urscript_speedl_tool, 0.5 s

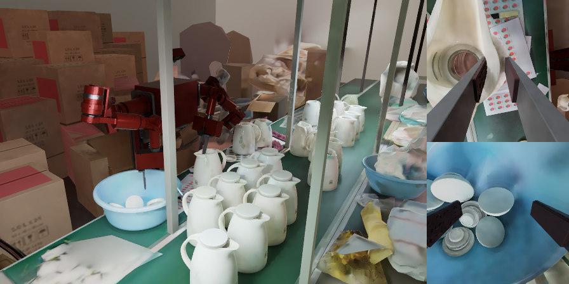R -253 655 1248, -5 100 8, 95 3 31, 90. L -58 591 1489, -21 95 -21, -73 0 68, 21. Camera 794, 0 34 94, 100 0 0

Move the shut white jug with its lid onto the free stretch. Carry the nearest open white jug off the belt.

speedl(in_tool([-0.006, -0.004, 0.024, -0.04, -0.01, 0.01]), a=5) # right
rq_move(13) # right
speedl(in_tool([-0.006, 0.000, 0.008, 0.00, 0.00, 0.00]), a=5) # left
rq_move(255) # left
